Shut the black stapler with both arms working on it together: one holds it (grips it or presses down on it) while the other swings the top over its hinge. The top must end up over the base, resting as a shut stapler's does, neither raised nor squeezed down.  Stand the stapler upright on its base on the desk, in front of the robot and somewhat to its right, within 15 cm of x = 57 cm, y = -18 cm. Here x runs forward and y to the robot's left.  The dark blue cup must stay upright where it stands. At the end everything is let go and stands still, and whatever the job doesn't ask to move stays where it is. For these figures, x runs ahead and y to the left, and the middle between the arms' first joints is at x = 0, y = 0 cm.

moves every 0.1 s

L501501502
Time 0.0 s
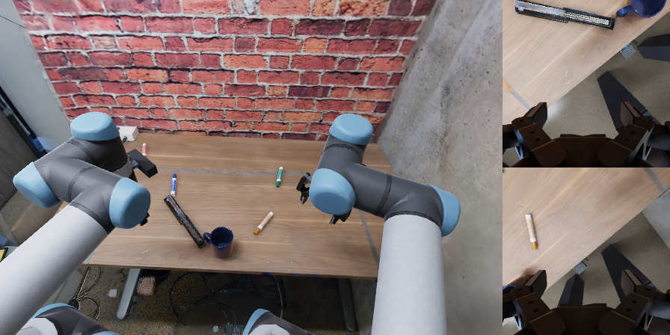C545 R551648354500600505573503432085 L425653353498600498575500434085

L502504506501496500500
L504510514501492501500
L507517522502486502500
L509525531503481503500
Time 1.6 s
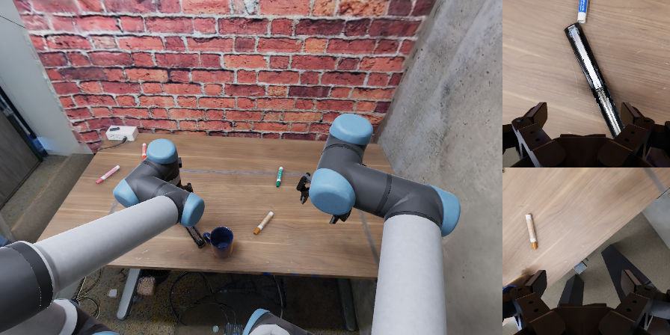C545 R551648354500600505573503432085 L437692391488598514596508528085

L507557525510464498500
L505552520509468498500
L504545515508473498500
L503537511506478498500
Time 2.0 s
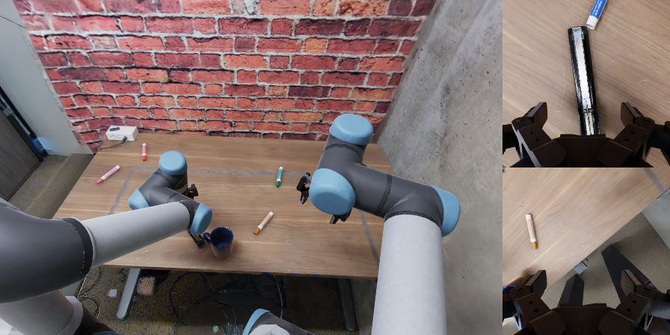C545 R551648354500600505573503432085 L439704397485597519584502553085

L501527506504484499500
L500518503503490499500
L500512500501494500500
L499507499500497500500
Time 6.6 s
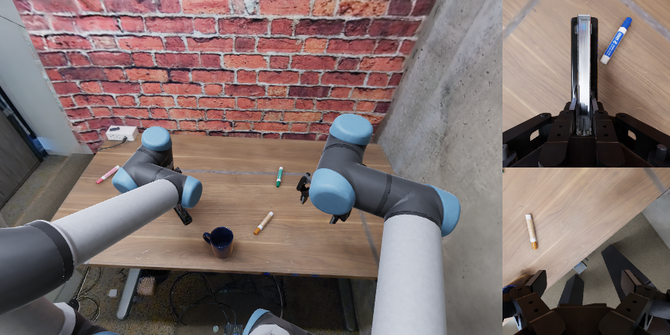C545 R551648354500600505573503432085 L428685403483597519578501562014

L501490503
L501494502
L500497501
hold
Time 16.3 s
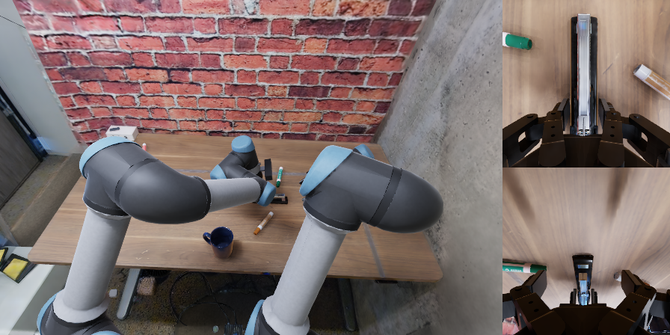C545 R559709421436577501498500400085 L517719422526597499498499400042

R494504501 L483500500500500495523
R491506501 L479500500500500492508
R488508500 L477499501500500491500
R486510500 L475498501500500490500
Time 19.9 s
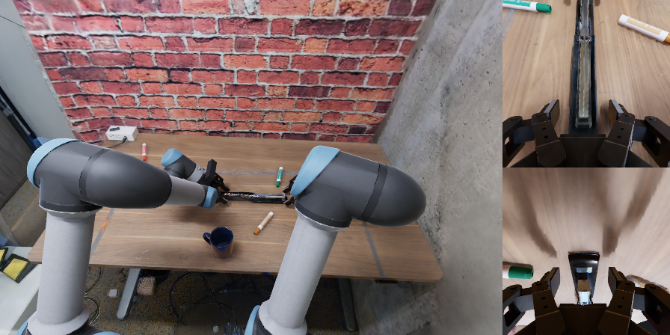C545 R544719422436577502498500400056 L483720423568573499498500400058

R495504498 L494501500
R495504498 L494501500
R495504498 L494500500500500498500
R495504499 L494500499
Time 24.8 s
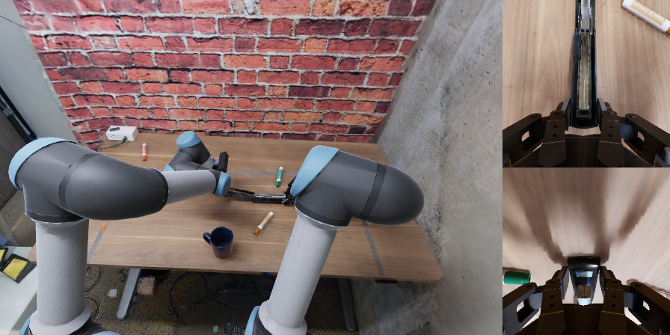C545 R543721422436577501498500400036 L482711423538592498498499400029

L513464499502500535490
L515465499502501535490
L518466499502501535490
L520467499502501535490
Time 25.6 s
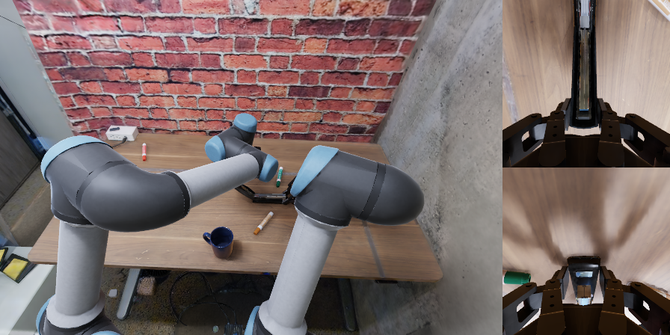C545 R543721422436577501498500400036 L490697423481598500498499400029

L520481500501500526518
L513487500501501516518
L502494500501501504518
L492498500500500494518
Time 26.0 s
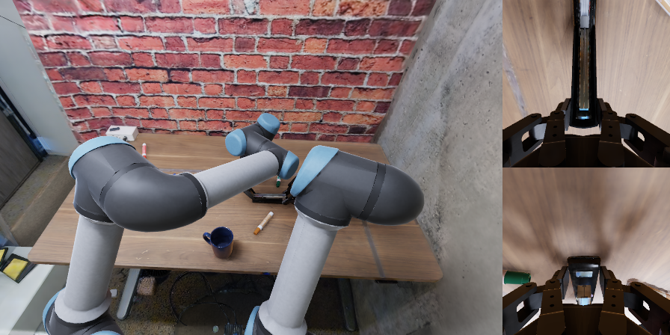C545 R543721422436577501498500400036 L494693423466594500498500400037

L485501500500500487517
L485501500500500486500
L483501500500500485500
L482501500500500484500
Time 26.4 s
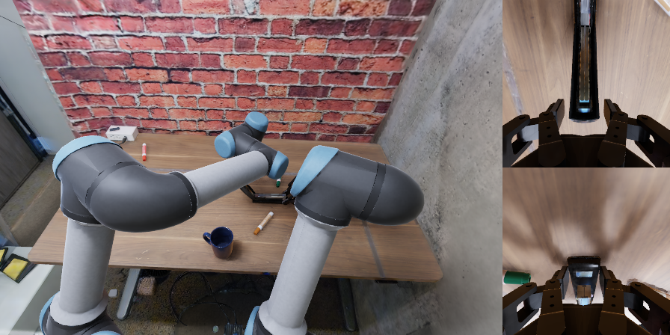C545 R543721422436577501498500400036 L491694423476597500498500400047

L480502500500500484500
L480502500500500484500
L479502500500500481500
L478502500500500479500
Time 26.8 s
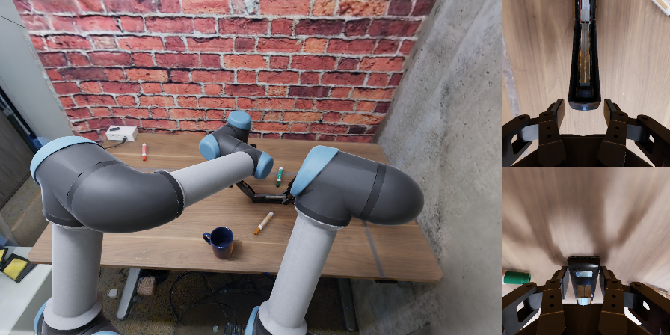C545 R543721422436577501498500400036 L486695423489599500498500400047

L480501500500500479500
L485500500500500484460
L490498499500500490460
L495498499500500494460
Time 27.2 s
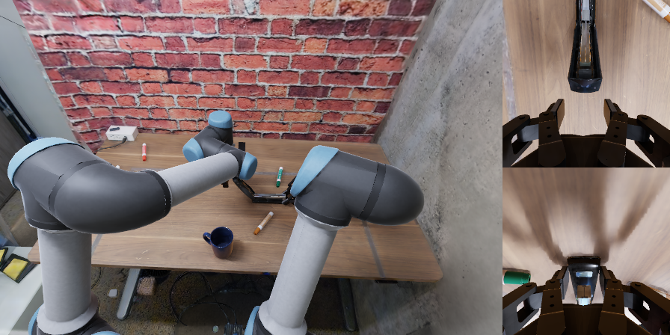C545 R543721422436577501498500400036 L482696423503600500498500400042

L497497499
L499497499500500498470
L499497499500500499484
L499498499
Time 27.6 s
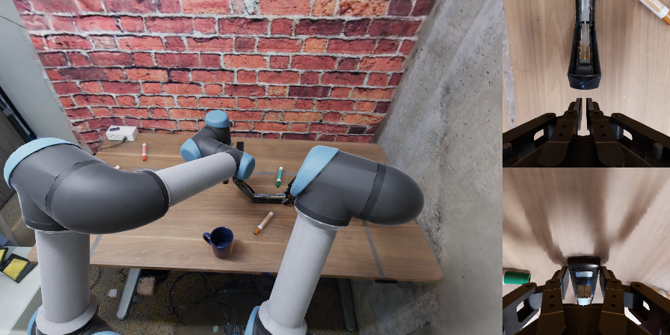C545 R543721422436577501498500400036 L482696423505600499498500400007

hold
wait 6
L516490500500500492500
L531479500500500484500
L536478500500500482500
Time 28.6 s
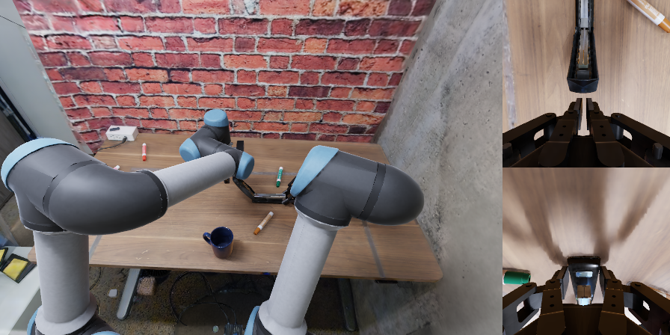C545 R543721422436577501498500400036 L484694423510599499498499400007

L537479500500500482500
L533483500500500484500
L530487500500500486500
L528489500500500487500
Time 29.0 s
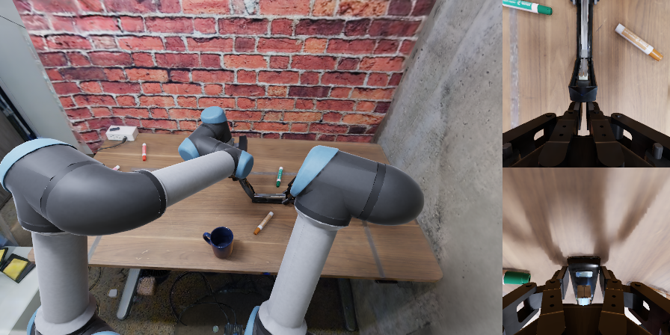C545 R543721422436577501498500400036 L492690423523597499498500400007

L526491501500500488500
L525494500500500489500
L525498500500500490500
L525501500499500490500
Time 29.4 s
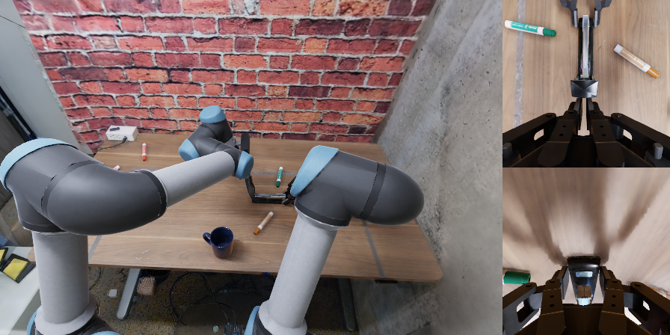C545 R543721422436577501498500400036 L498687423533594500498500400007

L526503499499500491500
L526504499499500491500
L524504499499500492500
L524506498499500494500
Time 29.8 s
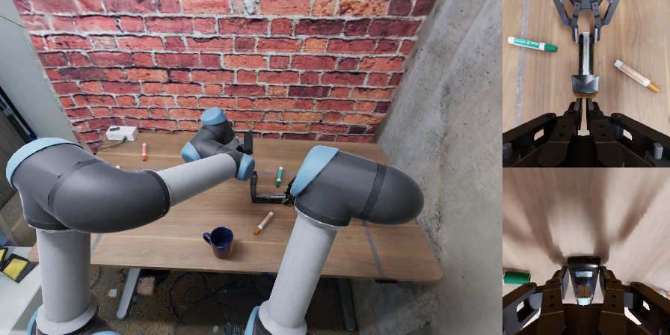C545 R543721422436577501498500400036 L504687423540592500498500400007

L524508498499500496500
L524509498
L525510498
L525510499
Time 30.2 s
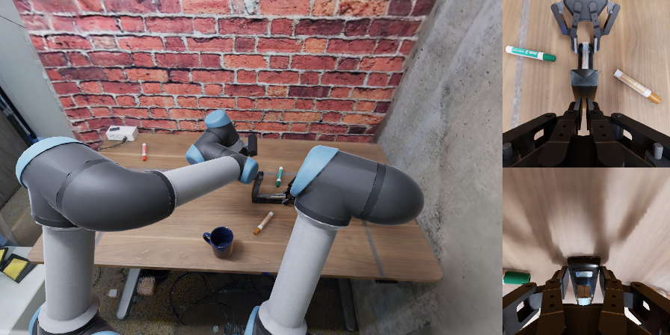C545 R543721422436577501498500400036 L509689422542591499498500400007

L523508499
L522509500
L522510500
L523512500
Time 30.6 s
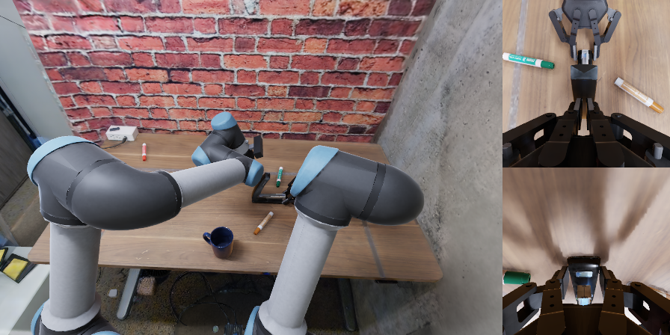C545 R543721422436577501498500400036 L514691422542591499498500400007

L523513500
L524513500
L519511500
L519512500
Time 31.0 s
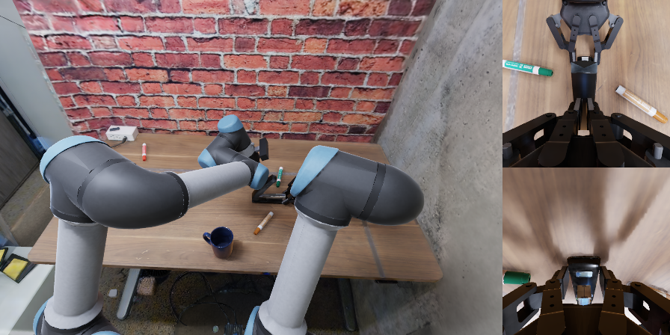C545 R543721422436577501498500400036 L519693422542591499498500400007

L519513500
L519515500
L520516500
L521517500
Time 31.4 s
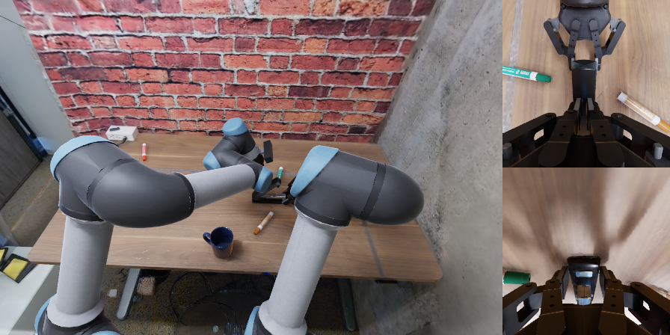C545 R543721422436577501498500400036 L523696422542591499498500400007

L517514501
L516515501
L514515501
L514516500
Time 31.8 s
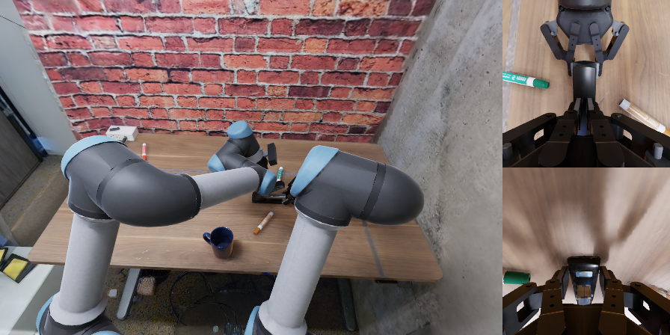C545 R543721422436577501498500400036 L527699422542591499498500400007

L513516500
L513516500
L512515500
L511514500
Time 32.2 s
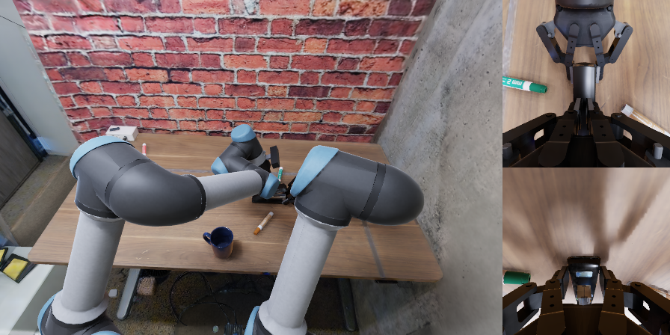C545 R543721422436577501498500400036 L530702422542591499498500400007

L509511500
L507511500
L506511501
L506511501
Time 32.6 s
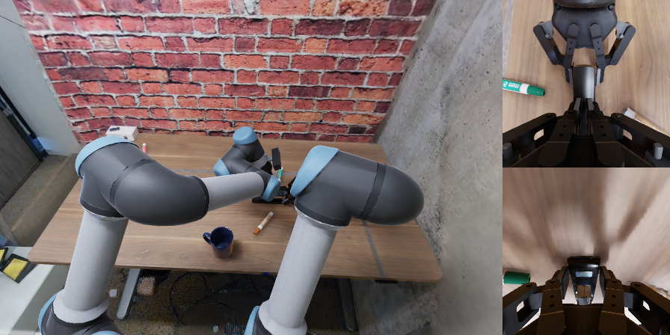C545 R543721422436577501498500400036 L531705422542591499498500400007

L505511501
L505510500
L505509500
L504509500
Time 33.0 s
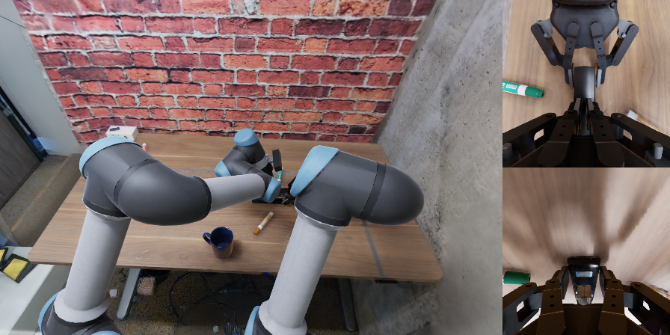C545 R543721422436577501498500400036 L532706422542591499498500400007

L504509500
L504508500
L503508500
L503507500
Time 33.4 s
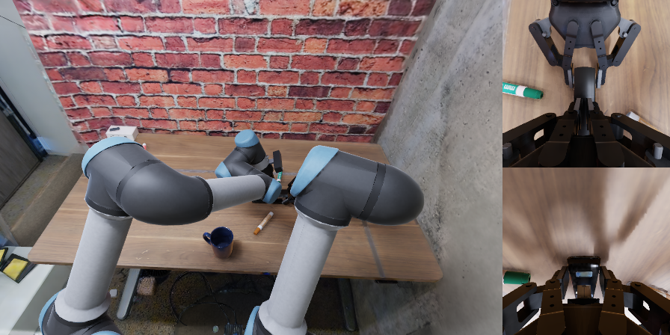C545 R543721422436577501498500400036 L533708422543591499498500400007

L503507500
L503507500
L503507500
L503507500
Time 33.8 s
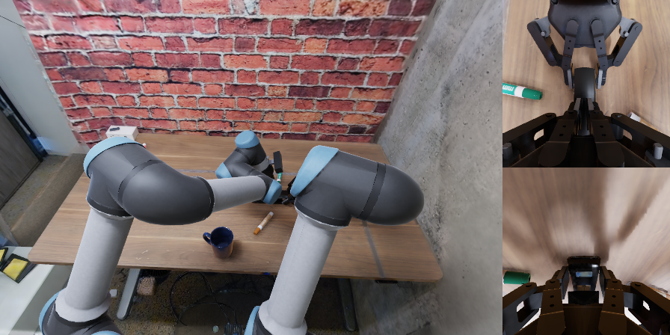C545 R543721422436577501498500400036 L533708422543591499498500400007

L503507500
L503507500
L503507500
L503507500
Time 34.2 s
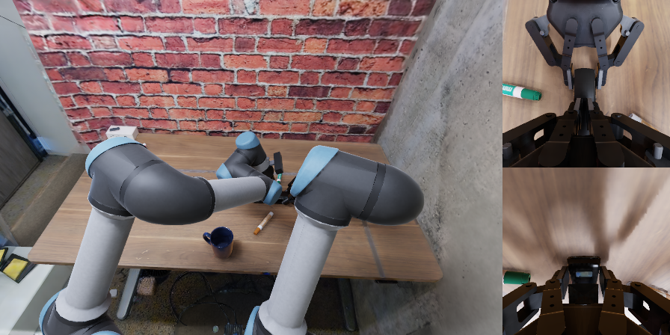C545 R543721422436577501498500400036 L533710422542591499498500400007

L503506500
L502505500
L502504500
L502504500
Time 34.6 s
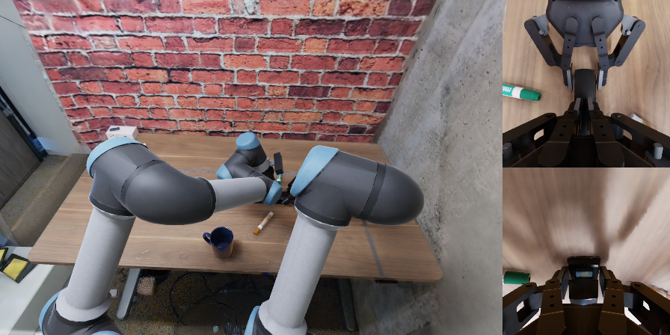C545 R543721422436577501498500400036 L534710422542591499498500400007

L502503500
L502502500
hold
hold
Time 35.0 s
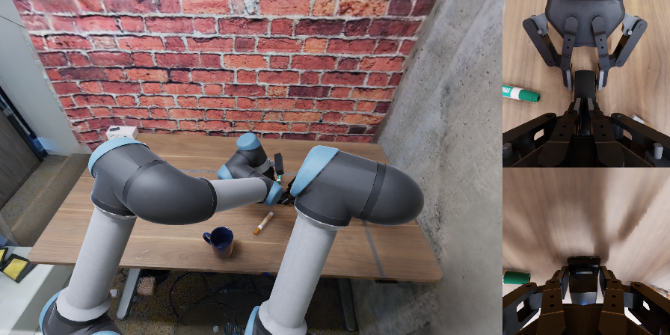C545 R543721422436577501498500400036 L534711422542591499498500400007

hold
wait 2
R499500500500500500521 L499497500
R499499500500500500521 L499494500
R500499500500500500521 L499491500
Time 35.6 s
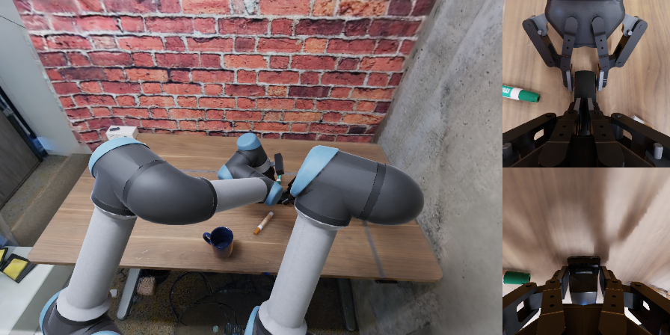C545 R543721422436577501498500400038 L534711422542591499498500400007

R500498500500500500521 L499488500
R512482500500500500516 L491471500
R523466500 L483455501
R535449500 L475441501
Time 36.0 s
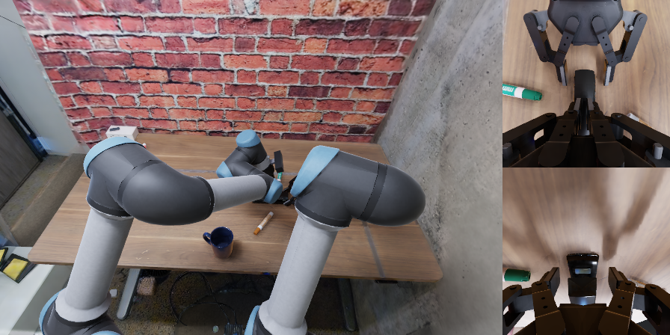C545 R545718422436577500499499400056 L533706422542591499498499400007

R544437501 L469431502
R549431501 L465426502
R552427501 L464423502
R541443501 L472439501
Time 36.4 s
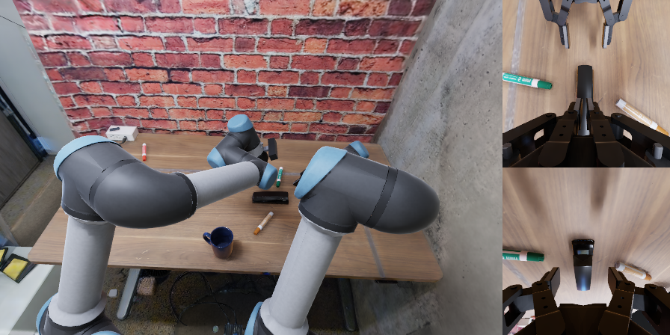C545 R555704421436577500499499400056 L525691422542591498498499400007

R529459501 L480457501
R518474501 L488473500
R511485501 L493484500
R507490502 L496490500
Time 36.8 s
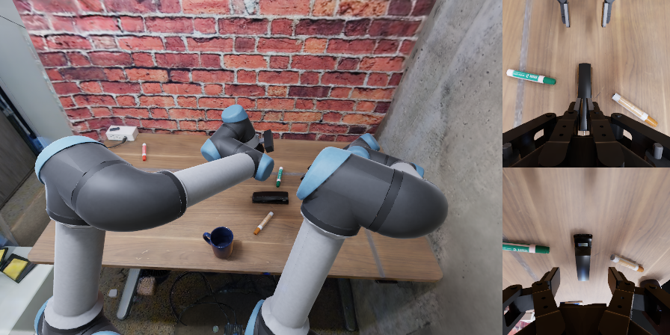C545 R560697421436577500499499400056 L522683422542591498498499400007

R505494502 L497492501
R502497502 L498494501
L499496501
L499498500
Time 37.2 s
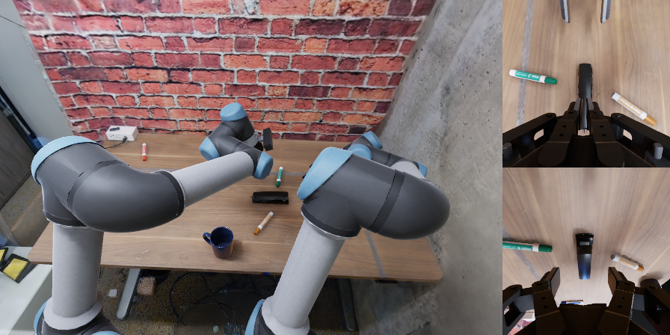C545 R561695422436577501498500400056 L521682422542591499498500400007

R499502500
R499502500
R498502499
R498502499 L500502500
R498502499 L500502500
R498502499 L500502500
R498501499 L500502500
L500502500
L500502500
L500502500
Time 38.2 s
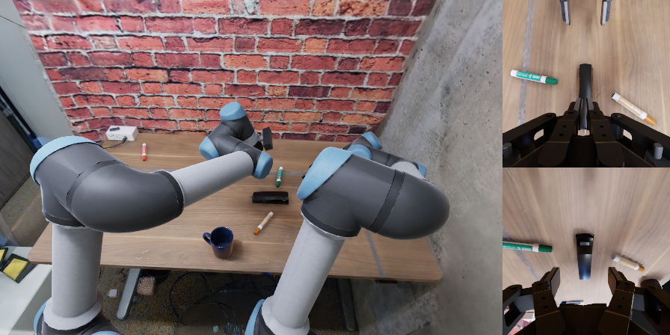C545 R561695422436577501498500400056 L521681422543591499498500400007

L500502500
L500502500
hold
hold
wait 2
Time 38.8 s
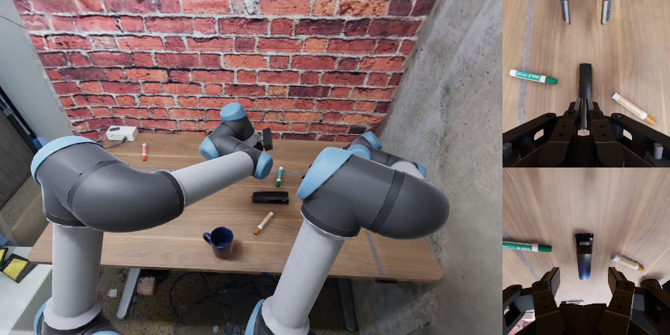C545 R561695422436577501498500400056 L521682422542591499498500400007

hold
hold
hold
hold
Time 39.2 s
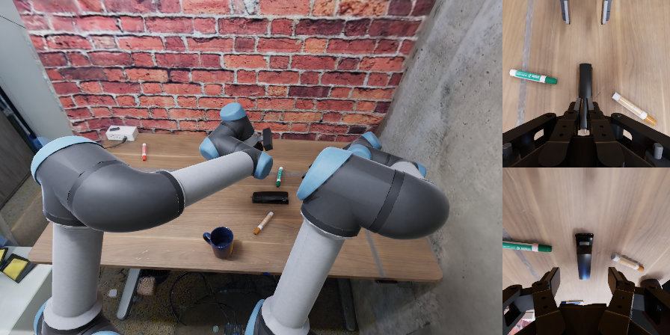C545 R561695422436577501498500400056 L521682422542591499498500400007

hold
hold
hold
hold
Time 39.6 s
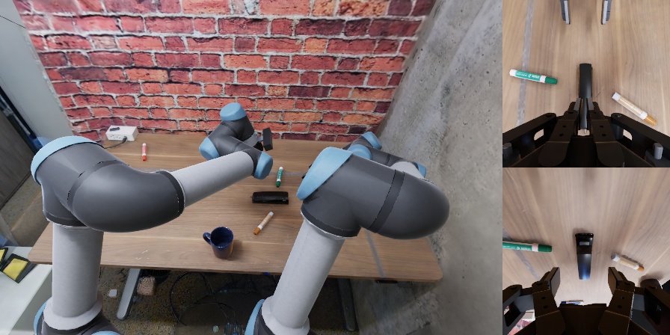C545 R561695422436577501498500400056 L521682422542591499498500400007

done
